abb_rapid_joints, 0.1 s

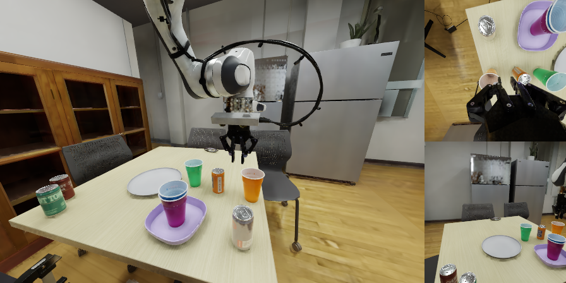R joints -21 27 -5 -110 4 138 -19, 572 -276 189, 2 0 -100, 19 98 0, 31. Camera 101 -292 388, 94 22 -27, 22 -97 -3
MoveAbsJ [-21.0,26.7,-5.3,-109.5,3.6,137.7,-19.0], vmax, fine, tool0;
g_MoveTo 30.6;

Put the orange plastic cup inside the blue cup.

MoveAbsJ [-23.2,33.8,-5.5,-98.0,4.0,131.8,-21.1], vmax, fine, tool0;
